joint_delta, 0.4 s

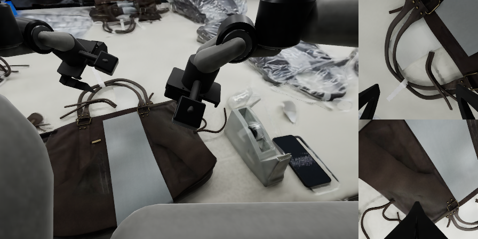R joints -80 50 -68 -131 -4 -7 -70, 345 46 175, 1 28 -96, 21 94 27, 0. L joints -66 84 -58 -114 -3 -3 -52, 514 283 171, 43 -17 -89, -82 33 -46, 89. Torso joints 480. Base. Camera 62 59 452, 70 -2 -71, -2 -100 1

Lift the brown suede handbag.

B518509500
